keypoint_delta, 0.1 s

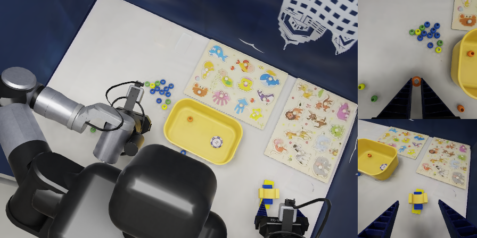R 279 1241 70, 3 63 78, 100 0 -3, 76. L -132 1293 343, 11 87 47, 95 4 -30, 17. Camera 1397, 0 97 25, 100 0 0

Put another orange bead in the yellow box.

R500500500495500500504500500 L534497500492499498522501492
